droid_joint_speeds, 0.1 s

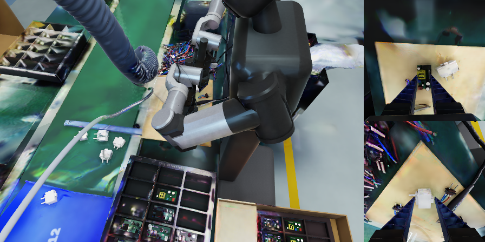R joints -48 -74 78 -136 -46 64 125, 205 -203 25, 3 4 -100, -74 67 0, 53. L joints -64 23 -74 -104 59 101 -101, 231 38 29, -3 24 -97, 99 12 0, 33. Camera 141 579 916, 10 -53 -84, -98 -19 0

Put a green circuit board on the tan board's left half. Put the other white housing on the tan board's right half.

[-0.06, -0.08, -0.04, -0.11, -0.09, 0.04, 0.01, 0.48, -0.42, 0.11, -0.44, 0.00, 0.42, -0.49, -0.27, 1.00]
